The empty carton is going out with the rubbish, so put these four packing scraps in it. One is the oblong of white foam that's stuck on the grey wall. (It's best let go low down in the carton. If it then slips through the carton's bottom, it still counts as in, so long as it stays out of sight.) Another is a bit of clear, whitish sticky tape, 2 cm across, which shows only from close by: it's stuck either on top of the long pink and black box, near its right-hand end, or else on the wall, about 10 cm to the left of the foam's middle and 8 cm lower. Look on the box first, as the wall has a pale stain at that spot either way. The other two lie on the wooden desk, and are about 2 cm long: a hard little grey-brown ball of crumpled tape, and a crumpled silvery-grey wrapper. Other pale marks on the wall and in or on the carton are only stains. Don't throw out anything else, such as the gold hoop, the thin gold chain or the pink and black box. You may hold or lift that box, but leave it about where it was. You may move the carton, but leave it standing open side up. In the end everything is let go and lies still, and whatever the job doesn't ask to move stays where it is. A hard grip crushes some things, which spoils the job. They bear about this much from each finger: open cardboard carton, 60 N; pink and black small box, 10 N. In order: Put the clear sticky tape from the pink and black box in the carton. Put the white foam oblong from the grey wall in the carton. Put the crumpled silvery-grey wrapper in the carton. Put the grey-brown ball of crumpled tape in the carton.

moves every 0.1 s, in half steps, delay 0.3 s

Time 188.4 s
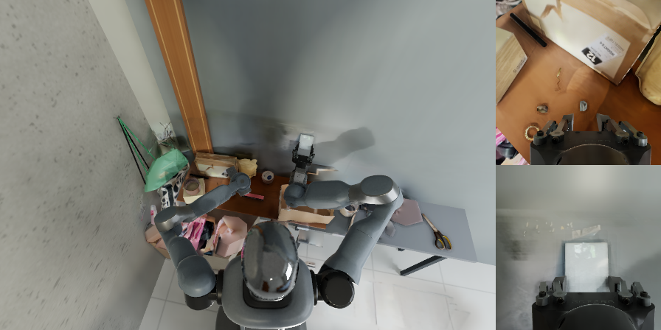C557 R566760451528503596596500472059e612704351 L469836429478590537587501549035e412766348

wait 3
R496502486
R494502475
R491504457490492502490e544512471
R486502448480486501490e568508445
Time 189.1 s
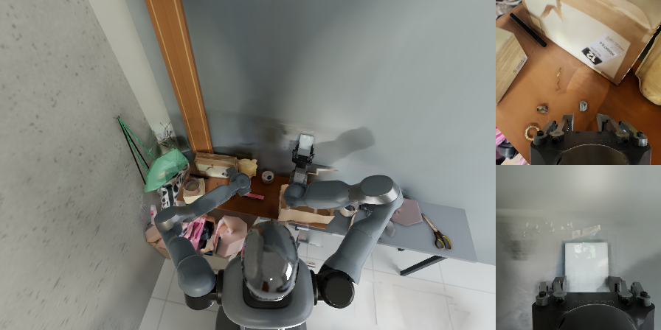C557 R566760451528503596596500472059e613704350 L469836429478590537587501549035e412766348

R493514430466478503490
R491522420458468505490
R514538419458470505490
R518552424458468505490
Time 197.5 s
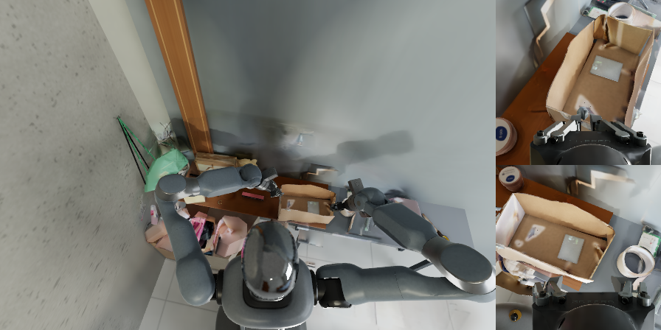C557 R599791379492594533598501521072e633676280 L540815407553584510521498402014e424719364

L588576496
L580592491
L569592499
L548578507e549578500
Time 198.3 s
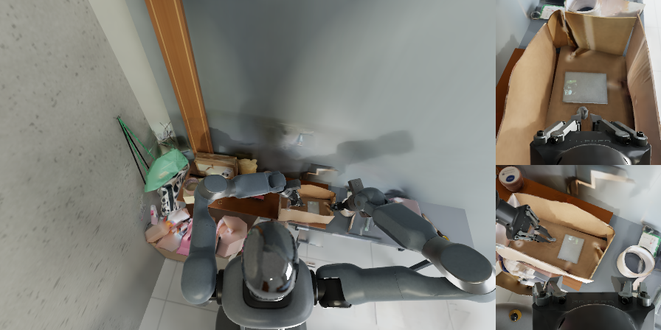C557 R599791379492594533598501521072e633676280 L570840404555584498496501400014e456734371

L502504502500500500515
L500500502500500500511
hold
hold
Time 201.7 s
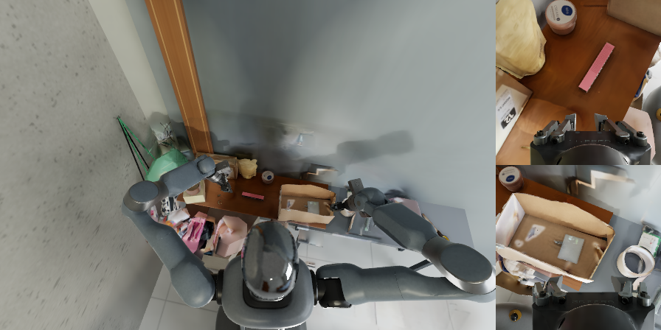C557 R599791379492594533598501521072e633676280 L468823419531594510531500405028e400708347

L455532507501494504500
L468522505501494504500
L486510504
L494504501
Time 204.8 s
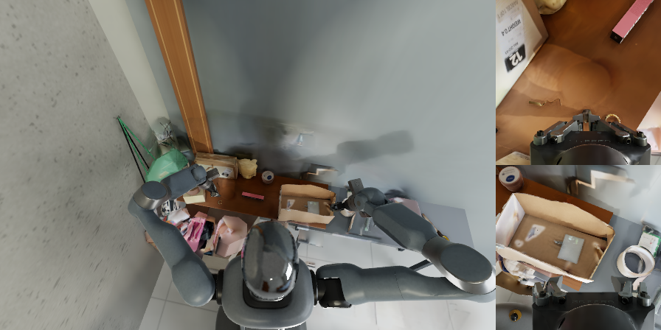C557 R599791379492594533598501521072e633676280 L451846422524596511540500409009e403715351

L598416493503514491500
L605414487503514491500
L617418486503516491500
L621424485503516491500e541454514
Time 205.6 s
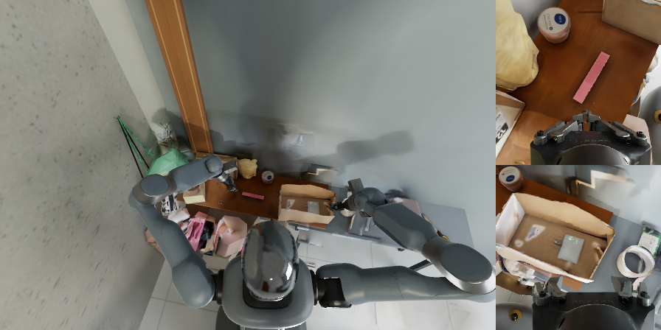C557 R599791379492594533598501521072e633676280 L481821418531595508527499404009e410702352

L634480475501516492500
L632490475503514493500e578490530
L632492475501514494500e582492530
L628492478501514494500
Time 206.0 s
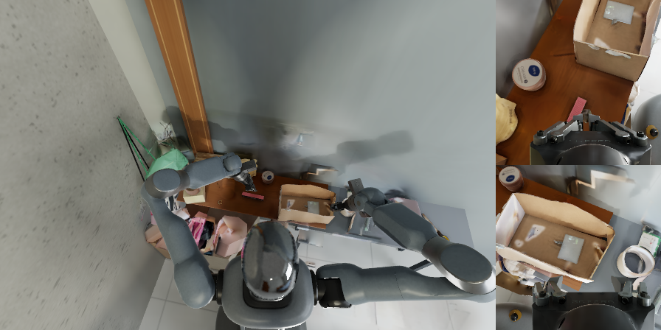C557 R599791379492594533598501521072e633676280 L507814413536593506517499402009e421699357

L627506482503512491500
L624524480503514491500
L615552484499510494500
L604570494
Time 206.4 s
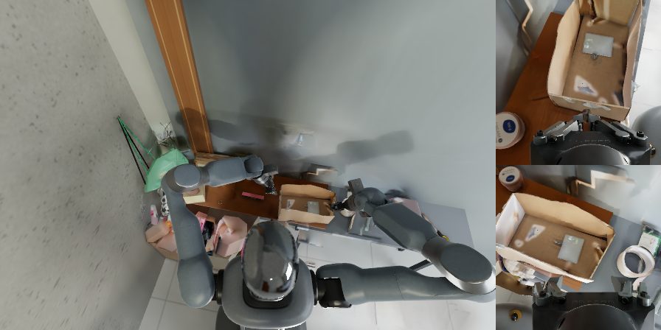C557 R599791379492594533598501521072e633676280 L534814408541591503507500400009e437701364

L583586499
L567592504e555594516
L546580507e536586509
L539562504
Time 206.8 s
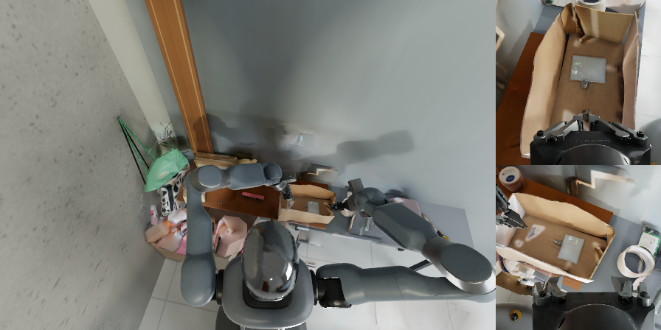C557 R599791379492594533598501521072e633676280 L556827404543590500501500400009e453712369

L528536508
L519522505
L511506504502500498514
L508498499500500498514
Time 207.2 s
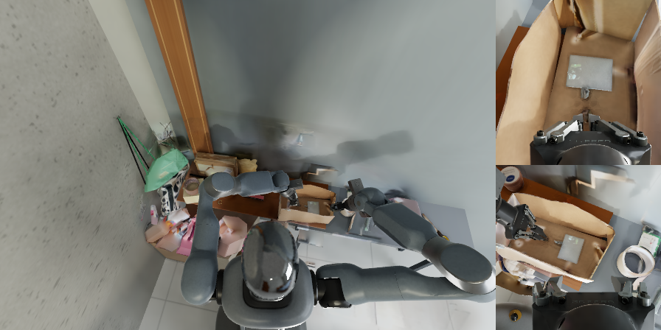C557 R599791379492594533598501521072e633676280 L565843405543590500501500400009e462727371

L504494501500500498511
L506496497
L506496497
L506496497
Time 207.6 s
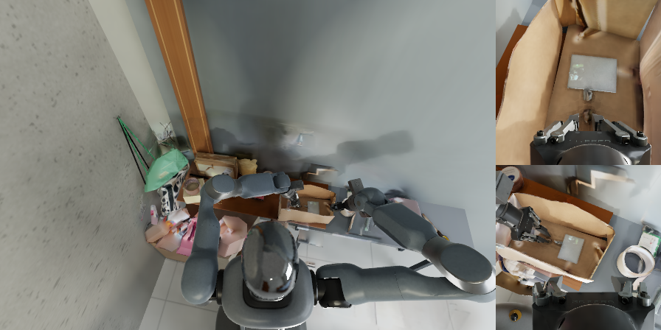C557 R599791379492594533598501521072e633676280 L566845405544590501502501400020e462732371

L504496497
L504496499
hold
hold
hold
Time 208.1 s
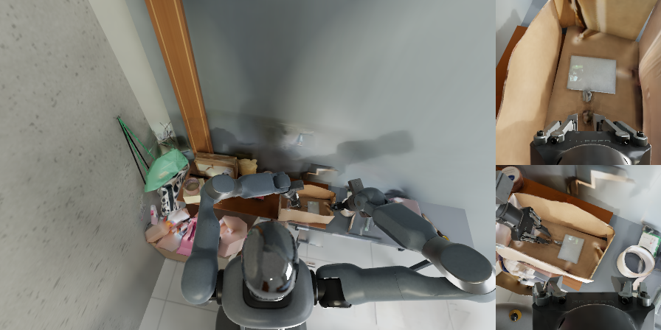C557 R599791379492594533598501521072e633676280 L566845405544590501502500400023e462732371

hold
L494484501
L486472500
L468438501
L455412497
L445390499
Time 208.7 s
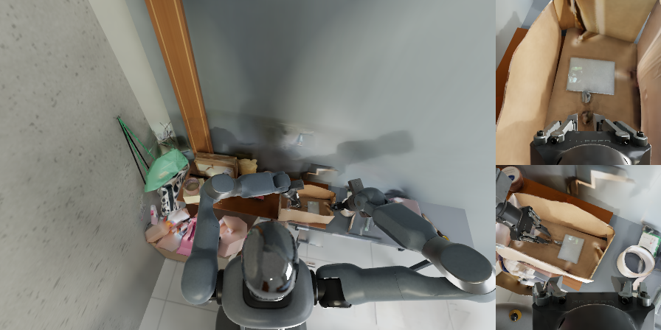C557 R599791379492594533598501521072e633676280 L566843405544590501502500400023e460729371

L440388491
L423398488500494500509
L413408485500488498509
L398428480502480498521
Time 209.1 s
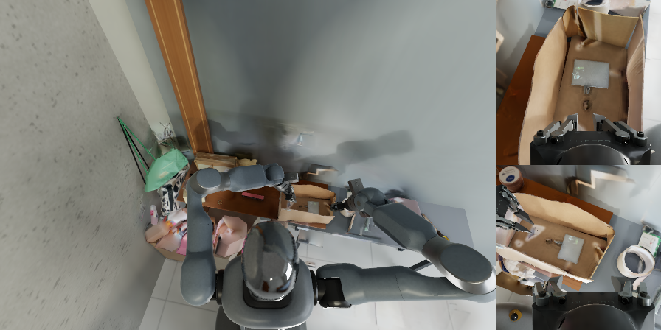C557 R599791379492594533598501521072e633676280 L556824406544590501502500400023e448717370

L393438478502474498517e390444444
L407458472500480498521e414446445
L422468480502484498513
L447482484500488498511
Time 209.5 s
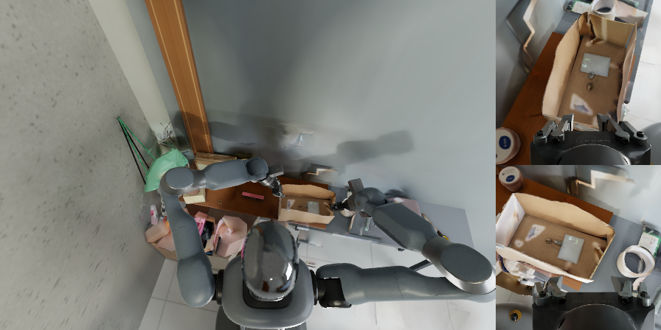C557 R599791379492594533598501521072e633676280 L536806405545589508516501401039e427705362

L466490489500492500505e484466474
L485496492e504468487
L492500499
L498504498
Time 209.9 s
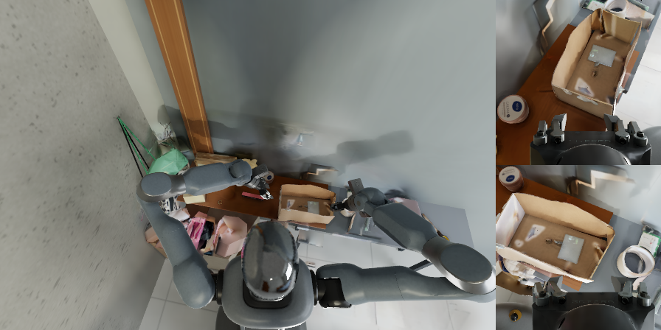C557 R599791379492594533598501521072e633676280 L523799402546588513527500404058e414698353

L498504498
L498504498
L498504498
hold
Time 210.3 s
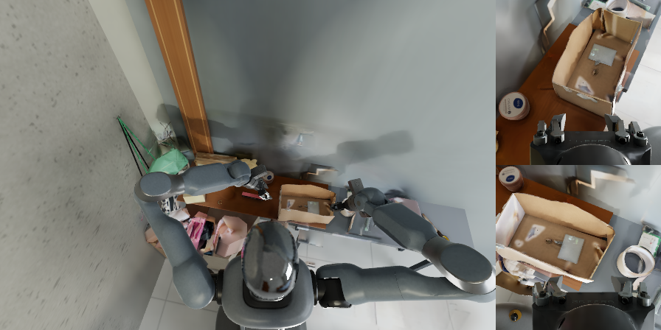C557 R599791379492594533598501521072e633676280 L522799401546588514528501404059e414695352

hold
hold
hold
hold
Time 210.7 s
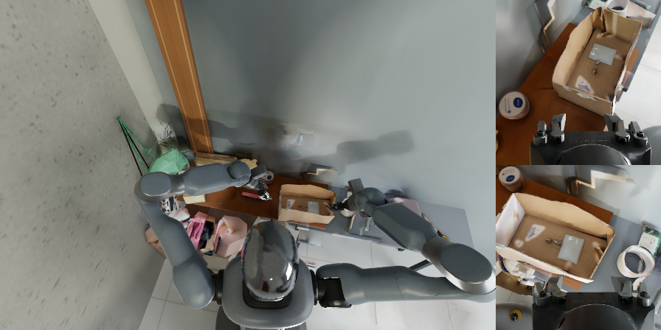C557 R599791379492594533598501521072e633676280 L521799401546588514528501404059e414695352

hold
hold
hold
hold
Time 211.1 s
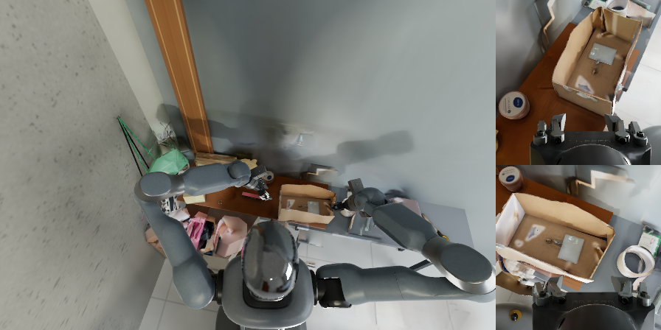C557 R599791379492594533598501521072e633676280 L521799401546588514528501404059e414695352

hold
hold
hold
hold
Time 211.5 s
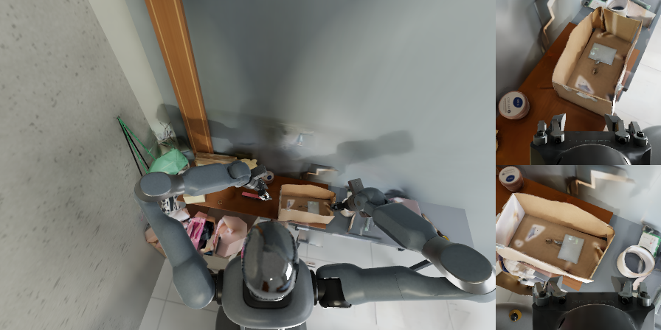C557 R599791379492594533598501521072e633676280 L521799401546588514528501404059e414695352

done
